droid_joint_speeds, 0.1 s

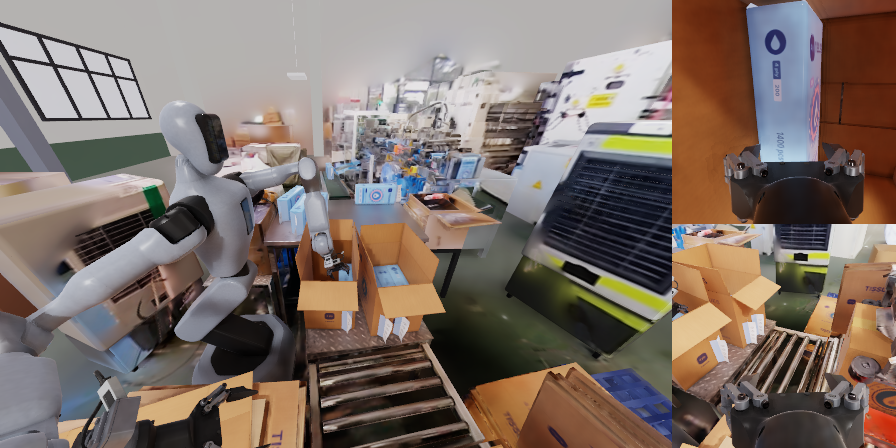R joints -123 37 107 93 38 -23 -78, 305 -568 180, 70 39 -60, 50 -87 1, 90. L joints 139 86 -54 -92 -86 38 -9, 499 141 -128, 32 22 -92, -95 5 -32, 84. Camera 440 -743 682, 3 88 -47, 100 -3 0

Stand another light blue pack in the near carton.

[0.00, 0.00, 0.00, 0.00, 0.00, 0.00, 0.00, 0.00, -0.78, -0.04, -0.03, -0.26, 0.23, 0.00, 0.93, 0.06]
